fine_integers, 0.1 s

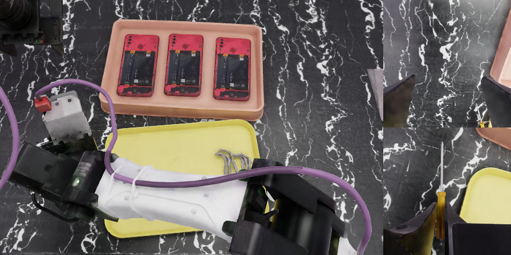R 248 194 58, 72 26 -65, 35 -94 1, 10. L 448 297 127, 40 3 -92, 6 -100 -1, 90. Camera -6 -7 710, 44 0 -90, 1 -100 0
24796,19396,5798,-26867,-4831,-12463,1045,44792,29690,12697,-30572,-921,-6352,8954

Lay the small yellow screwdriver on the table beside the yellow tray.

24710,19886,3464,-26648,-4785,-12840,0,44796,29690,12702,-30572,-921,-6354,9017
